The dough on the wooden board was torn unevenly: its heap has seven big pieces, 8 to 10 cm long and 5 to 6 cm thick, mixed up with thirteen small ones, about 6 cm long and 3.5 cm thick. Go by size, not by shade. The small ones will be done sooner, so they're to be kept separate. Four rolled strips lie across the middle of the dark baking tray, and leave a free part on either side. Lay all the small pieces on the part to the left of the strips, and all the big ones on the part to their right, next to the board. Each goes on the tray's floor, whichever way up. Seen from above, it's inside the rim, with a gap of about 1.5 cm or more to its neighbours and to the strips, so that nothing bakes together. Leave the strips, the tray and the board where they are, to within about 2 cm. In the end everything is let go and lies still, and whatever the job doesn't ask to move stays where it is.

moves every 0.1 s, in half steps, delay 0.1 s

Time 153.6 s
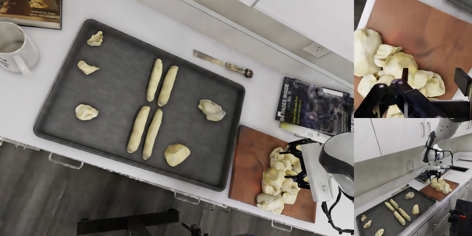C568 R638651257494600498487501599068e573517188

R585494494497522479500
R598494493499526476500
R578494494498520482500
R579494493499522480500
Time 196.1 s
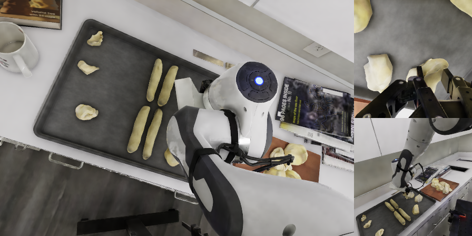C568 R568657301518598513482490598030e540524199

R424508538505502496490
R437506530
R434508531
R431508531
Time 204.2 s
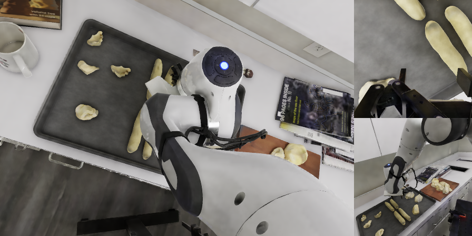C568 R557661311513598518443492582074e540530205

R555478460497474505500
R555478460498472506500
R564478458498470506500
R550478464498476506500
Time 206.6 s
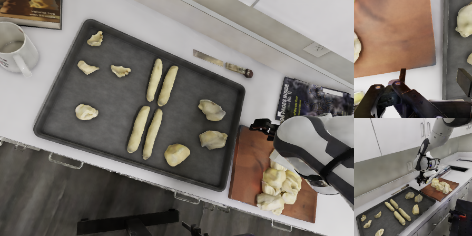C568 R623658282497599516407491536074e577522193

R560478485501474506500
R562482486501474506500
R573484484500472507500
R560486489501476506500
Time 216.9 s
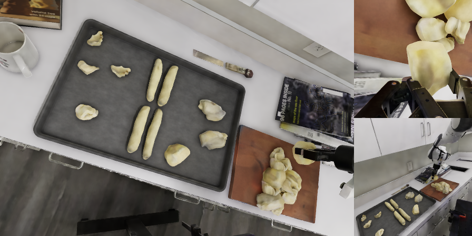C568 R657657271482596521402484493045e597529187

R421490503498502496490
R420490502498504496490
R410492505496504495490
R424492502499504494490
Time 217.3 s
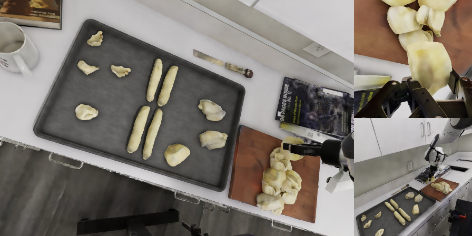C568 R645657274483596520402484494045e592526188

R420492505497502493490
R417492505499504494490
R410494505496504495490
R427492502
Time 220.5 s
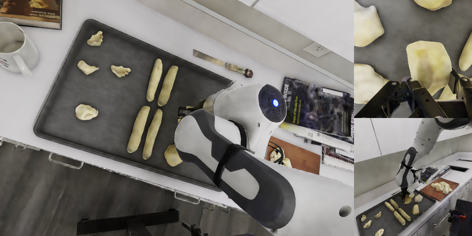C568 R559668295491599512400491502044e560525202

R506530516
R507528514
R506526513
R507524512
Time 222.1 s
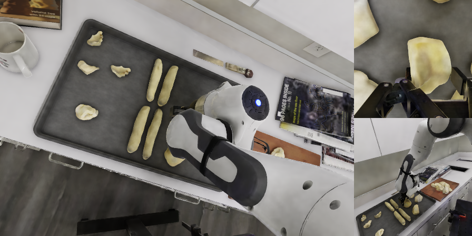C568 R559676298493599513400492503059e559531207

R504504498
R502504497
hold
hold
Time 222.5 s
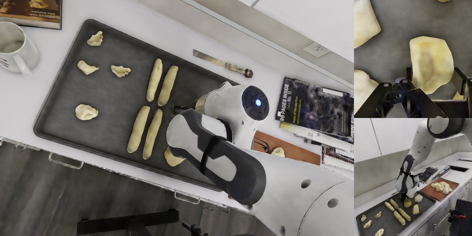C568 R560676298493599513400493503059e559531208

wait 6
R499484497
R501470496
R505440489
R511412481
R531408461495498504500
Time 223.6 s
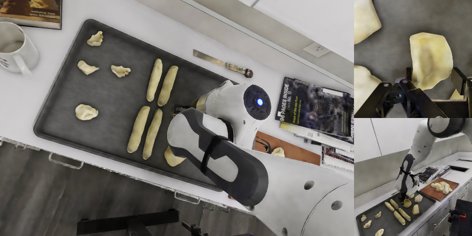C568 R560672300493599515400493503059e559529205

R550414439494498506500
R564424425493496507500
R550448432493496507500
R551462431492494509500
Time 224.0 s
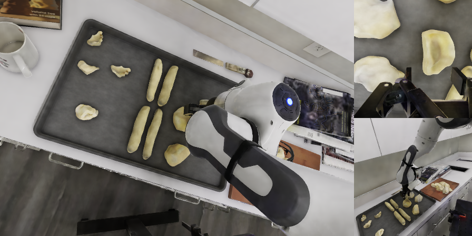C568 R569662295492599514400492504059e561523199

R549472430493492510500
R559474426492492512500
R547476437495494511500
R549476437495494511500
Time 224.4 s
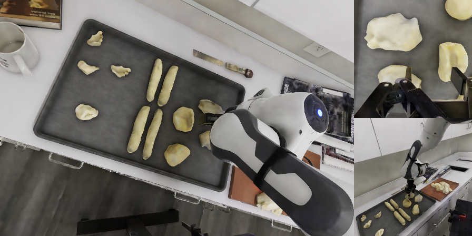C568 R579660288489599511401489503059e565520194

R550474435495492511500
R557474430494492513500
R544476441495492511500
R548476438497492512500
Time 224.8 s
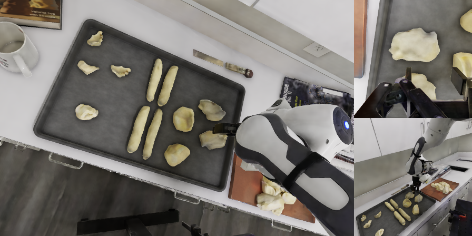C568 R589658281486599509401485502059e569518191

R551476438497492512500
R559476433496492514500
R546476442497494512500
R550476442498494511500
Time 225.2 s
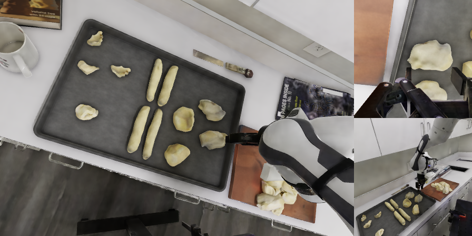C568 R599657274482598507402482501059e572517188

R552474441497492512500
R559474436497492512500
R547476447498494511500
R552474451499494512500
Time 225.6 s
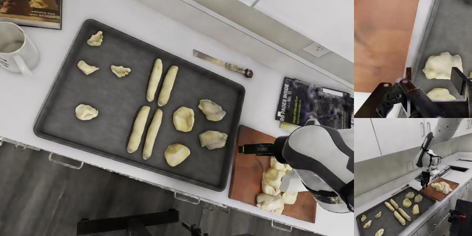C568 R608656267479598505402479500059e575516185

R554474452498492513500
R563472448497492515500
R551474459498494513500
R557476458499494512500
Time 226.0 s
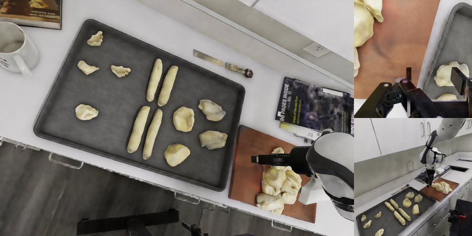C568 R618654260475597504403475499059e578516183

R558478457498492513500
R565480452498492513500
R555484460499494512500
R561486459498494513500
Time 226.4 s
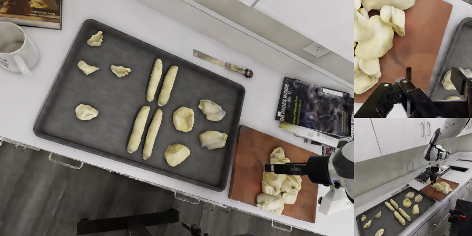C568 R627651253472596503404472499059e581516181

R562488457497492512500
R572488454496492514500
R560490461498492511500
R564490458497492512500
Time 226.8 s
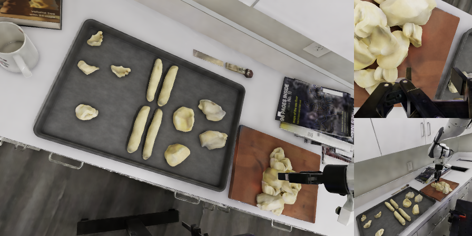C568 R636649247467595502405468498059e585518180

R569490454497490512500
R577488450497490512500
R564490458496490509500
R565490457495492511500
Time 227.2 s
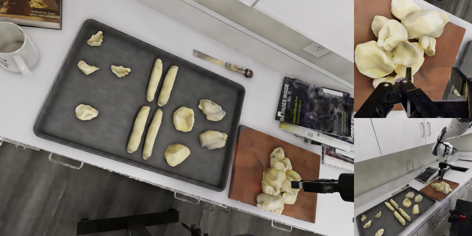C568 R646648241464593501407464497059e590520180

R561490459495492511500
R560490461497492512500
R557490461498492511500
R548492467498492511500
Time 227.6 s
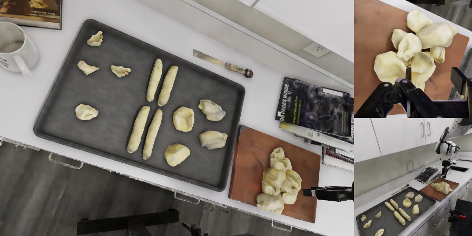C568 R655647236461592499408461497059e594523181

R536500471497492508500
R528504476497492508500
R520508477497492508500
R516508479497492508500
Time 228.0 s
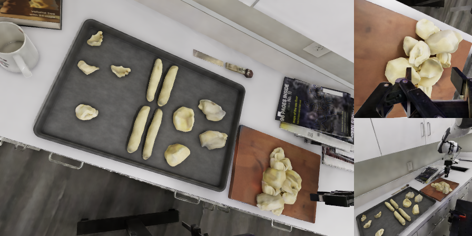C568 R659648233459591498409459497059e597525181

R516506479498492506500
R516504479498494506500
R516504477498494506500
R513500480498494506500
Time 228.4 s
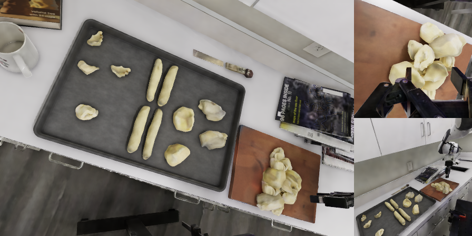C568 R661650231458591498409458496059e599527182

R509498482498494506500
R506496487499494504500
R503494488499494504500
R502494489499494504500
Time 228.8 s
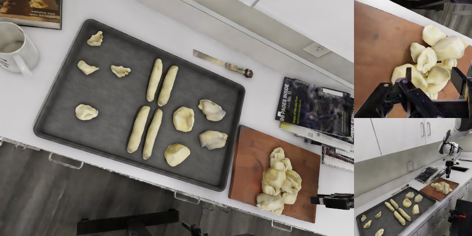C568 R662650230458591497409458496059e600528182

R502494489499494504500
R503494492499496504500
R503496495
hold
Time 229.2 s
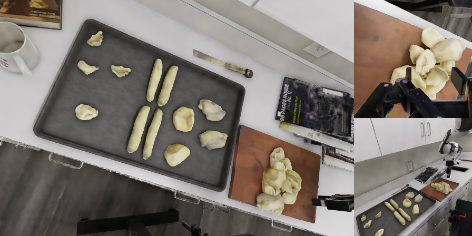C568 R662649229457590496410456494059e600528182

hold
hold
R496502502
R496500502
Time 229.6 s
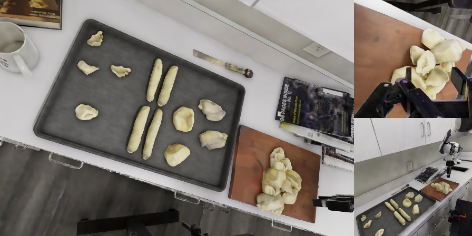C568 R662650229456590496410456494059e601528182

hold
hold
hold
hold
R495510497507502507490
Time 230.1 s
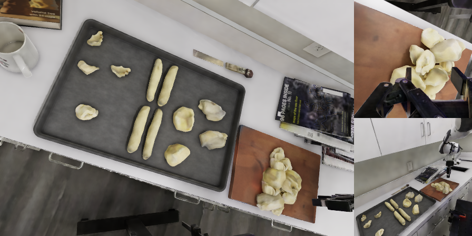C568 R662650229456590496410456494059e601529182

R489522498514504514490
R477544499515504517493
R467564502515504517500
R460570507511504512500
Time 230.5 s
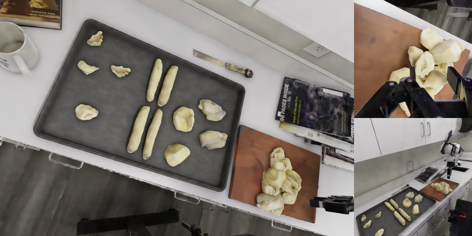C568 R661654228451587500413451493050e603530181

R456570512508502506500
R462560513506502502500
R468548512506504499500
R476536511507504497500
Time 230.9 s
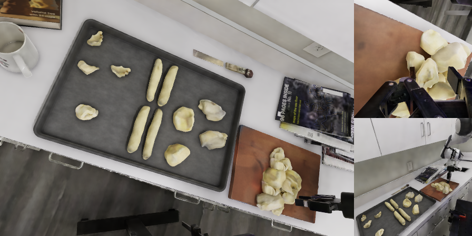C568 R655663228447585501416447492050e606533183

R483528508505504496500
R487520508505504496500
R488516507505504496500
R488516507505504496500
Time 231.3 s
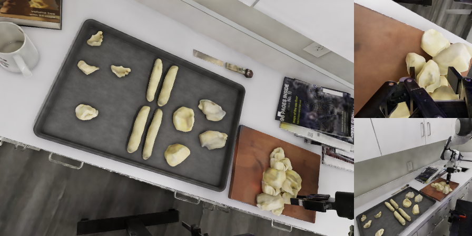C568 R654664228447585502416447492050e606534183

R488516507505504496500
R488516507505504496500
R488516507505502496500
R488516507505502496460
R488516507504504498460
R487514506504502498460
R482512502503502499464
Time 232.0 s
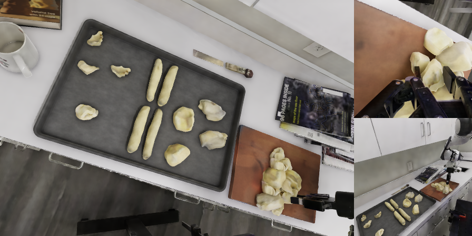C568 R655665229448585503415448491033e606534183

R482510502502502501467
R483510503500502500468
R484510502500502500468
R484510502
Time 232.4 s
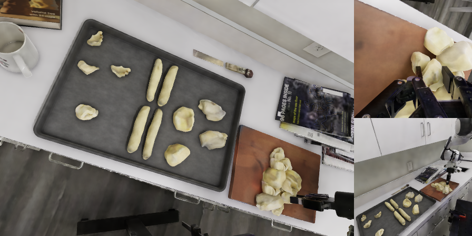C568 R655665229448585504415449491033e606533183

R484510502
R484510502
R484510502
R489500502
R494492501
R504474501
R516458498
R531432497
R547408495
R558392493
R563386492
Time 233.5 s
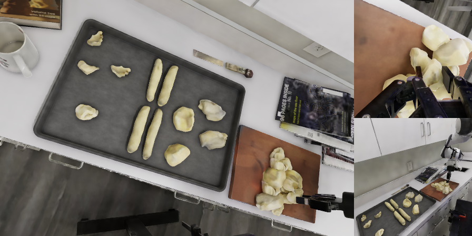C568 R659657230448585505415449491033e605532181

R548414489
R532444488
R518470488494500501490
R509482489492500502490
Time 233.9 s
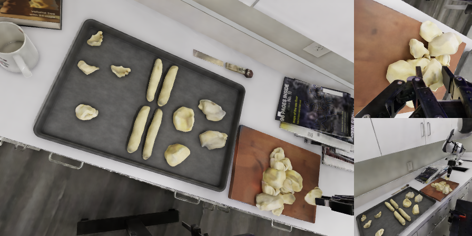C568 R664648230448585507414449490033e605531180

R509484489492500502490
R509486489493502500490
R512488493494502501490
R508492496
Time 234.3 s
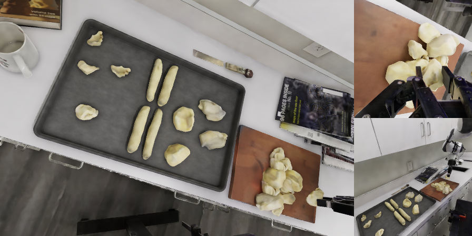C568 R664647229448585505415449490033e605531180

R506496499
hold
R502504501
R500506500
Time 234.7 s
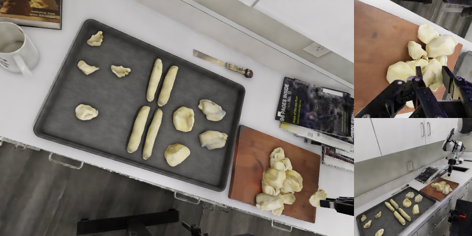C568 R665646228448585504415448492033e605531180

hold
hold
hold
hold
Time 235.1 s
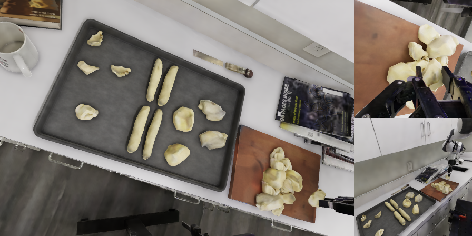C568 R665647228448585504415448492033e605531180

hold
R477488513497506498490
R455480528495512497490
R428482539493518496490
R408486544494520494490
R395494546496522492490
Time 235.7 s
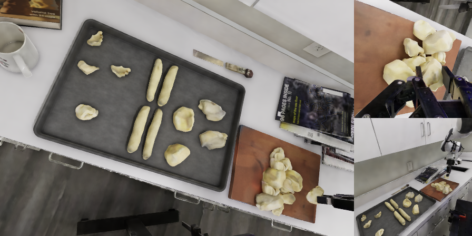C568 R660645233448585503415448499033e602529181

R411498532497518493490
R409500528497520493490
R408500530499522494490
R400502534499524494490
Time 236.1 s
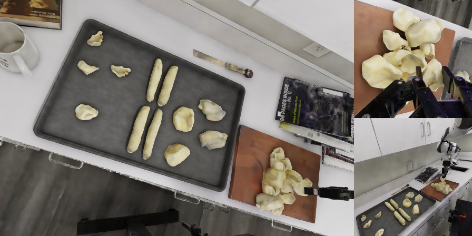C568 R648646239450587503414450508033e596524182

R415500527500520493490
R412500528500520493490
R409500528500522493490
R401500533497524493490
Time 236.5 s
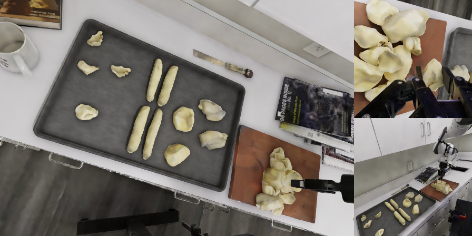C568 R637647244452588505414452516033e590521181

R417500524499520494490
R415500527499520494490
R412500528499522494490
R405502531497524493490
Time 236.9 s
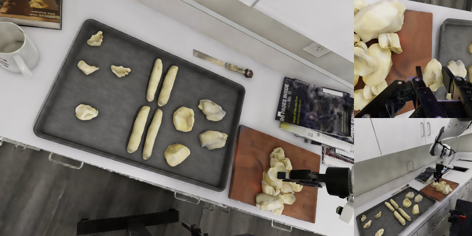C568 R626648250453588506415454525033e585518181

R418500522499520494490
R415500523499520494490
R414500524499522494490
R407500527497524493490
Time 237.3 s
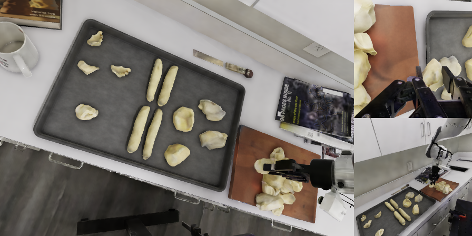C568 R615649255455589507417455533033e580516181

R422500520500520493490
R419500521500520493490
R417500519499522494490
R410502524497524493490
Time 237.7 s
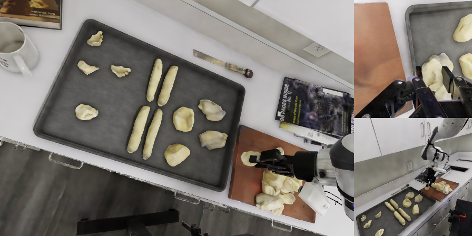C568 R604650261457590508419458541033e576515181

R424500517499520494490
R421500517499520494490
R420500519499522494490
R413502522499524494490
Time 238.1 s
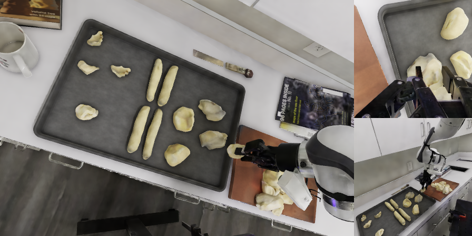C568 R593651266459591510422460549033e572514182

R428500514499520494490
R425502515499520494490
R424502517499522494490
R416502521499524494490
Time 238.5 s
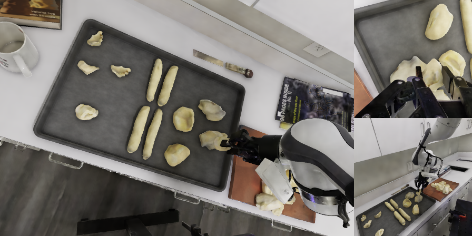C568 R582651271461591511426462556033e569514183

R431502514499520494490
R430502516499520494490
R428504517498522496490
R421506522498524496490
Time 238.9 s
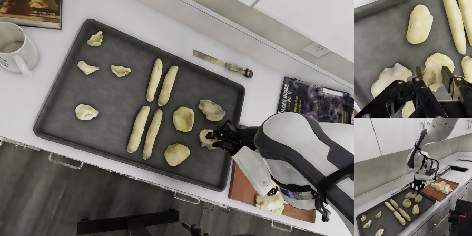C568 R570651276463592512431464563033e565514184

R434508516499520494490
R431512517499522494490
R429514520498522496490
R421516524498524496490
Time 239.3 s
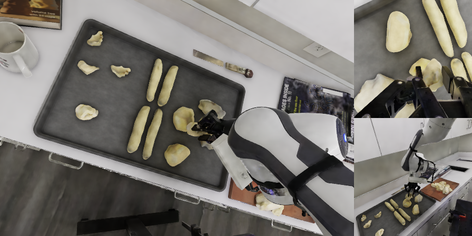C568 R559652281466593514437466570033e562514186

R436514520499520497490
R435514526499520497490
R433514532499522497490
R426514539499524497490
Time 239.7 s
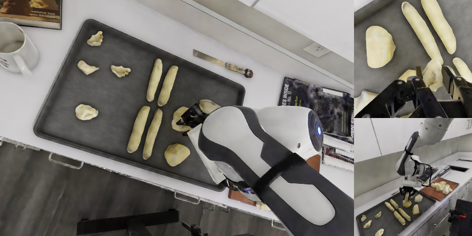C568 R548653285468593515443468576033e558515188

R437514533499520497490
R435514533499520497490
R433514535499520494490
R427514541499522494490
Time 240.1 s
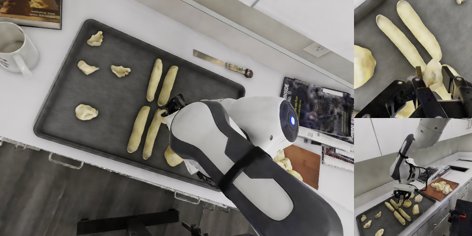C568 R537654290469594516450469581033e554517191

R442514533499518494490
R441516535501518496490
R441516538501520496490
R433516542499522494490
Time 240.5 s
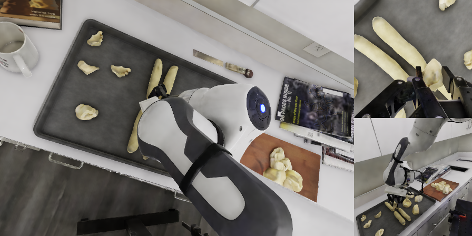C568 R526655295471594518458471586033e550519195

R445514536501518496490
R440516537501518496490
R437516540501520496490
R431518546501522496490
